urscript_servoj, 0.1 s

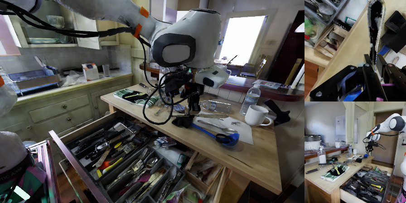R joints -25 15 -7 -105 17 129 5, 589 -311 147, 25 8 -97, 69 68 23, 16. Camera 177 -527 415, 60 66 -45, 75 -66 3
servoj([-0.4283, 0.2569, -0.1265, -1.8396, 0.2896, 2.2526, 0.0920])
rq_move(207)

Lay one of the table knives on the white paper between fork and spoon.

servoj([-0.4292, 0.3869, -0.1107, -1.6817, 0.3528, 2.2396, 0.1657])
rq_move(255)
